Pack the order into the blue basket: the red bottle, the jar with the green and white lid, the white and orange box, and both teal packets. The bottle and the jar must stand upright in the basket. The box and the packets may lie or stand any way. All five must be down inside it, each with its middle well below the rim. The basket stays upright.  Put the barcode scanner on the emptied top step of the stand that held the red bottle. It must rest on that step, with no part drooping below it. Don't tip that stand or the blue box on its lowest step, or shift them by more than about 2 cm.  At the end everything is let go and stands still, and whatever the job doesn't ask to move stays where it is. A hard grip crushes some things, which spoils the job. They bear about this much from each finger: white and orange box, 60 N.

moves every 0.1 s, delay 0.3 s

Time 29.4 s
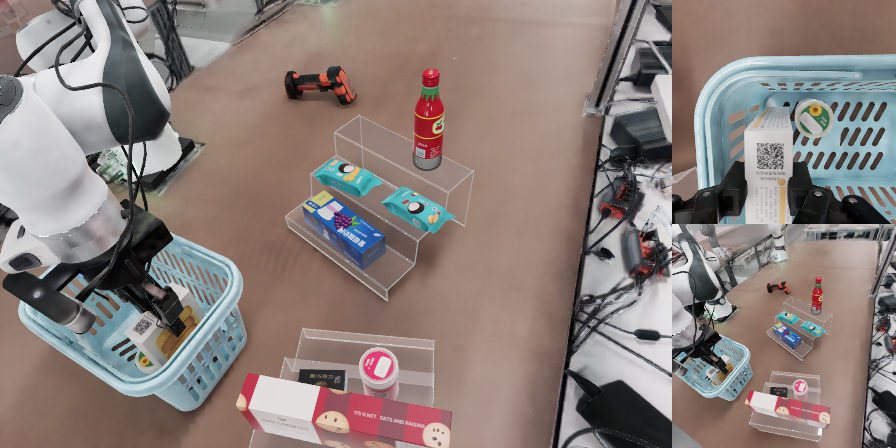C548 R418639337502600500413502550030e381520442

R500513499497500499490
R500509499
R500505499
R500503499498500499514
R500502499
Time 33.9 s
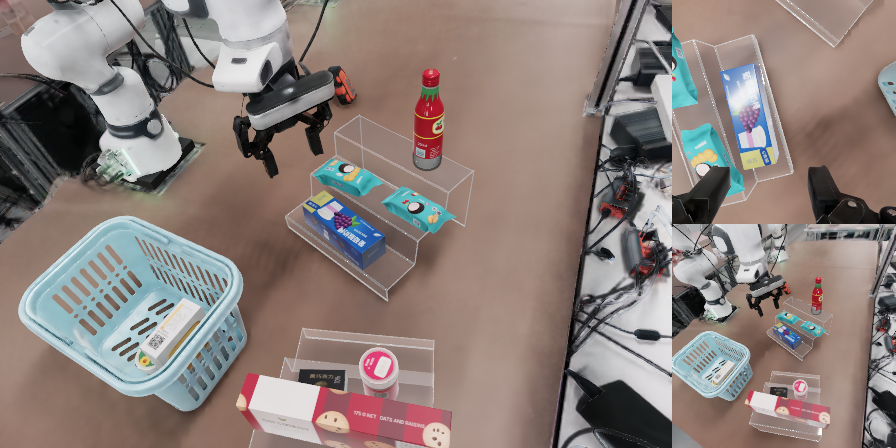C548 R469624406503600501418503443063e374510467

R527540522497481501500
R516536505497489501500
R508530494498494501500
R505519490498498501500
R504510490
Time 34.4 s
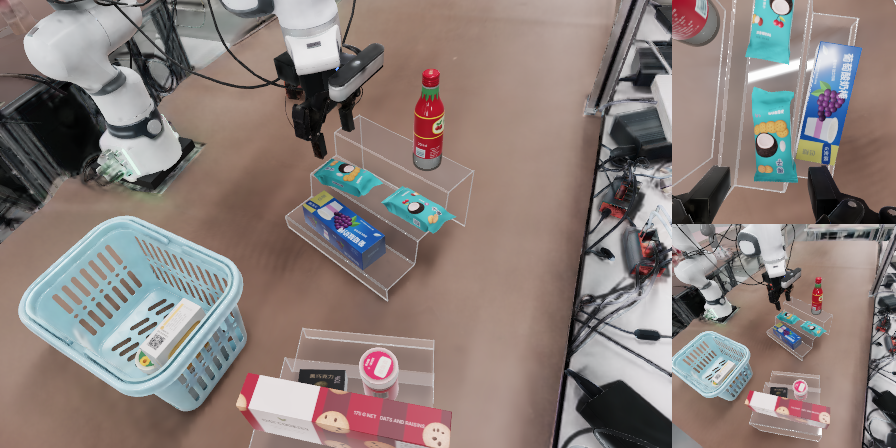C548 R481634424504600500440502420063e380511468

R503504490
R503502491
R503501491
R503502492
R503502494
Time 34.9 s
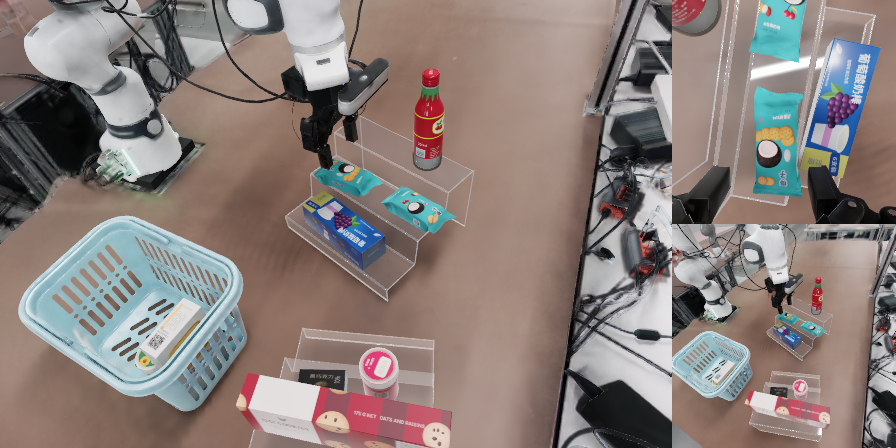C548 R482640425503600500442502418063e384512467

R503502496
R503501499
R502500500
R501500501
hold
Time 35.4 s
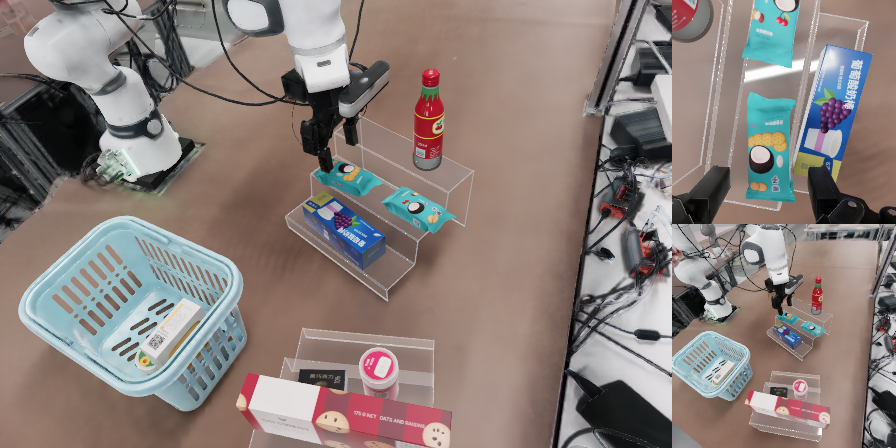C548 R482640422503600499443501418063e384513466

hold
hold
hold
hold
hold
